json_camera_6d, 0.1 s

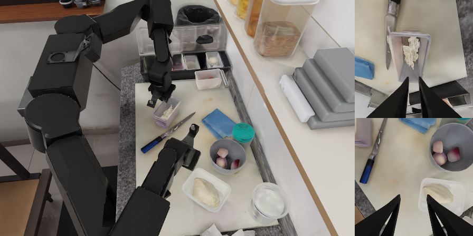R 34 143 868, 19 29 94, 88 36 -30, 50. L -57 -82 1095, 9 51 86, -90 -33 29, 19. Camera 922, 0 -64 -77
{"right": {"position": [0.034, 0.143, 0.868], "rotation": [0.428, -0.884, 0.187, 0.883, 0.364, -0.296], "gripper": 0.050}, "left": {"position": [-0.057, -0.082, 1.095], "rotation": [-0.432, 0.795, -0.426, -0.897, -0.332, 0.291], "gripper": 0.019}}

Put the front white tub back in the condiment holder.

{"right": {"position": [0.034, 0.145, 0.867], "rotation": [0.431, -0.883, 0.187, 0.882, 0.368, -0.296], "gripper": 0.050}, "left": {"position": [-0.061, -0.068, 1.088], "rotation": [-0.459, 0.782, -0.421, -0.884, -0.358, 0.300], "gripper": 0.020}}
